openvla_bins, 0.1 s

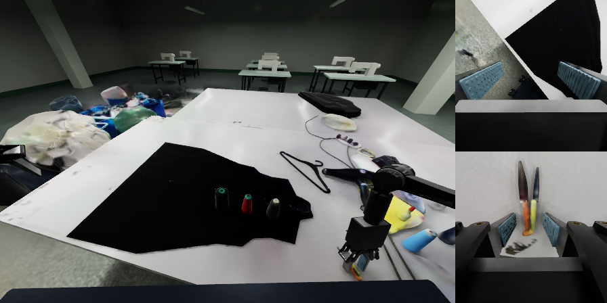R 445 407 541, 3 94 34, 100 -6 8, 47. L -497 80 359, 2 60 80, 76 -53 38, 84. Base. Camera 667, 0 -81 -59

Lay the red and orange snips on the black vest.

128 129 129 128 128 128 140 128 128 128 128 128 128 255 128 128 128
